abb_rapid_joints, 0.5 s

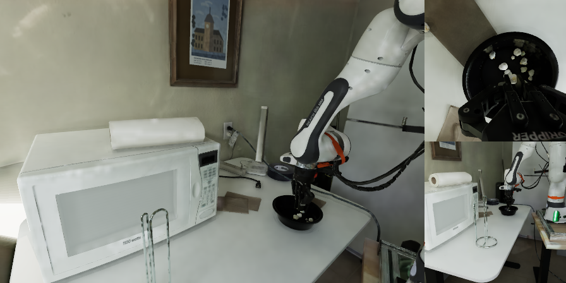R joints -24 9 -7 -153 4 161 -78, 344 -218 63, -3 2 -100, -68 74 3, 18. Camera 193 548 520, 59 -76 -29, -78 -62 4
MoveAbsJ [-24.4,8.8,-7.3,-152.8,3.6,160.6,-78.1], vmax, fine, tool0;
g_MoveTo 17.8;

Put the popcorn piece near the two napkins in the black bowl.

MoveAbsJ [-26.0,10.7,-5.4,-156.5,7.0,168.0,-82.0], vmax, fine, tool0;
g_MoveTo 18.1;
